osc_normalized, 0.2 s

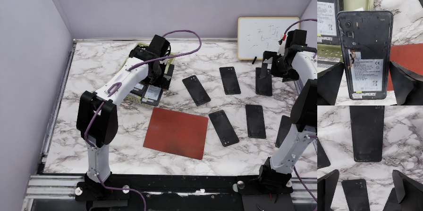R 427 -417 108, 44 -11 -89, -23 -97 0, 92. L 386 91 145, 40 -13 -91, -32 -95 0, 75. Camera -155 76 940, 49 0 -87, -3 -100 -2

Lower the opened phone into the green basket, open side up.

[-0.001, 0.000, 0.008, -0.004, -0.001, 0.008, -1.00, 0.156, 0.096, -0.010, -0.001, 0.002, -0.029, -0.34]
